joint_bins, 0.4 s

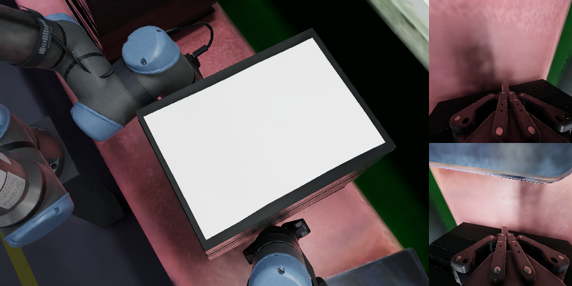R joints -33 -94 -146 -11 83 148, 362 -75 39, 28 21 -94, -96 8 -27, 0. L joints -84 -90 -149 -18 74 -80, 383 160 40, 26 -26 -93, 95 -7 29, 0. Camera 219 -84 831, 17 28 -95, 85 -53 0

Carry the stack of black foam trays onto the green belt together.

114 124 133 129 134 111 1 120 118 137 132 130 116 0
